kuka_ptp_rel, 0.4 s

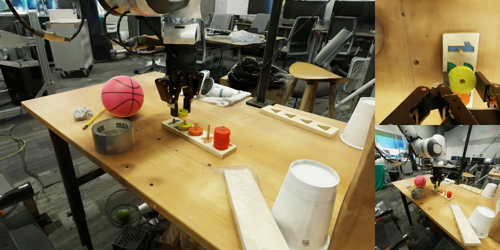R joints 1 15 2 -124 -2 139 97, 560 26 60, -1 -1 -100, 100 -6 -1, 35. Camera 148 -384 305, 65 61 -44, 69 -72 2

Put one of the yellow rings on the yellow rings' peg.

PTP_REL {A1 -0.54, A2 0.65, A3 -0.33, A4 0.13, A5 0.08, A6 0.55, A7 -0.92}
GRIP(0.4)
